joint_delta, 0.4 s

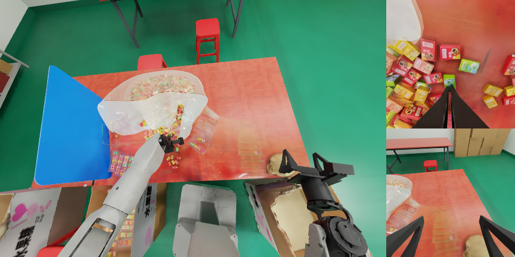R joints 32 -3 -3 126 -4 -27 -1, 436 -251 386, 92 -2 -40, -2 -100 0, 89. L joints 6 23 -23 -62 -48 26 57, 458 301 19, 1 -1 -100, -93 -36 -1, 3. Torso joints -87. Base. Head 15 60. Camera 353 67 840, 29 11 -95, 13 -99 -8

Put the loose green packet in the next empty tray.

L488512500472500511517526
